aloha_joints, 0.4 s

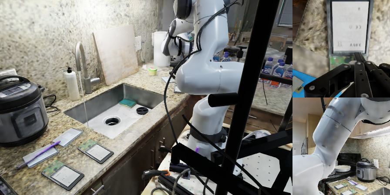R joints -60 35 -1 -104 1 138 10, 313 -562 29, -1 2 -100, 94 34 0, 0. Camera -89 639 577, 42 -78 -47, -88 -48 0
[-1.049, 0.611, -0.011, -1.818, 0.012, 2.408, 0.166, 0.00]

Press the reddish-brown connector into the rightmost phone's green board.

[-1.043, 0.629, -0.011, -1.812, 0.010, 2.437, 0.173, 0.00]
